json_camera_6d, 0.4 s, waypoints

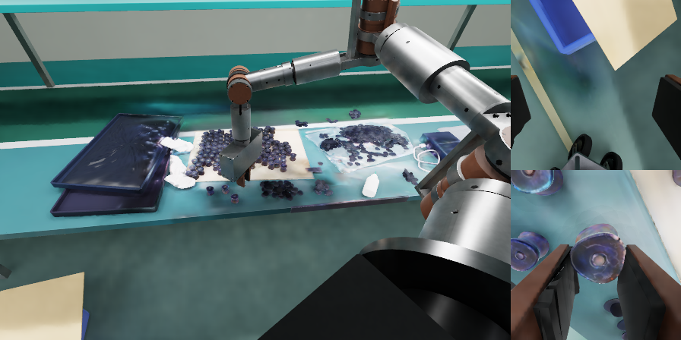R -37 29 747, 0 73 69, 52 -58 62, 21. L -661 414 456, -16 58 80, 24 -76 60, 72. Base. Head -35 43. Camera 582, 0 -73 -68
{"right": {"position": [-0.037, 0.029, 0.747], "rotation": [-0.853, -0.362, 0.377, 0.523, -0.584, 0.621], "gripper": 0.021}, "left": {"position": [-0.661, 0.414, 0.456], "rotation": [-0.958, -0.286, 0.021, 0.240, -0.761, 0.603], "gripper": 0.072}, "base": [0.000, 0.000, 0.000], "head": [-0.619, 0.750]}

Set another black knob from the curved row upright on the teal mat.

{"right": {"position": [-0.039, 0.032, 0.746], "rotation": [-0.852, -0.365, 0.375, 0.523, -0.579, 0.625], "gripper": 0.011}, "left": {"position": [-0.661, 0.414, 0.456], "rotation": [-0.958, -0.286, 0.021, 0.241, -0.761, 0.603], "gripper": 0.072}, "base": [0.000, 0.000, 0.000], "head": [-0.616, 0.750]}
